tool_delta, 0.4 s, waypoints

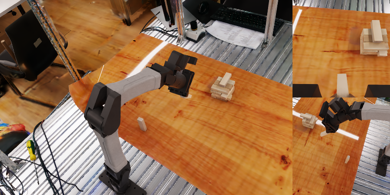R -21 885 771, 31 79 53, 85 2 -52, 21. Camera 1002, -15 74 65, 98 19 0

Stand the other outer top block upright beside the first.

R435401451497451503493
